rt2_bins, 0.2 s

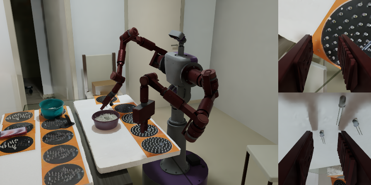R 550 -225 31, 48 -31 -82, 55 84 0, 24. L 442 404 132, 0 0 -100, -81 -58 0, 24. Camera 912 1606 832, -32 -88 -34, -94 34 0

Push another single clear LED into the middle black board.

0 129 126 125 129 128 128 188 128 128 128 128 128 128 190
